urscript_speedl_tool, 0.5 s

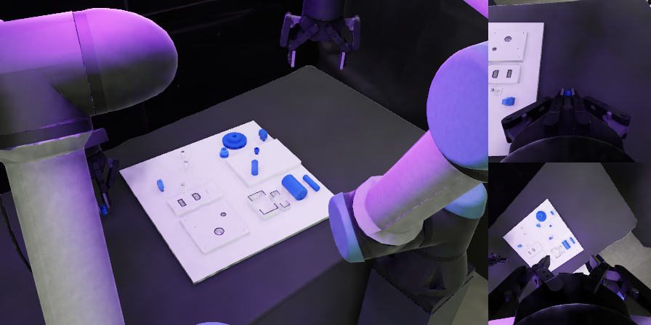R 140 514 893, -2 100 1, 100 2 -7, 85. L -308 787 787, 26 88 -41, -85 0 -53, 12. Camera 835, 0 65 76, 100 0 0

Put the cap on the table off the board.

speedl(in_tool([0.000, 0.000, 0.000, 0.00, 0.00, 0.00]), a=5) # right
rq_move(0) # right
speedl(in_tool([-0.006, 0.000, 0.011, 0.00, 0.00, 0.00]), a=5) # left
rq_move(254) # left
